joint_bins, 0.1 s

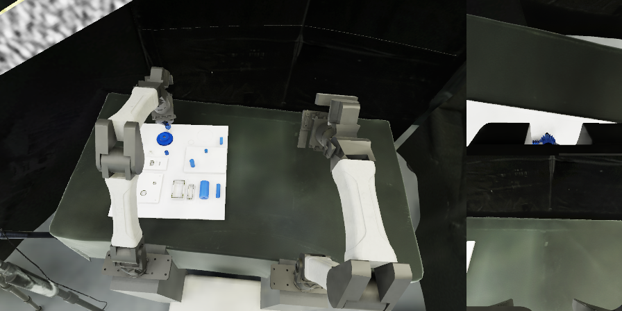R joints 1 73 72 -40 0 1, 343 -245 242, 76 1 -65, 0 -100 -1, 73. L joints -1 129 107 -44 -5 -11, 498 251 58, 42 9 -90, 19 -98 -1, 12. Camera -118 -25 899, 51 2 -86, 7 -100 3

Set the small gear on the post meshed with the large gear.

128 128 128 128 128 128 253 128 128 128 128 128 128 0
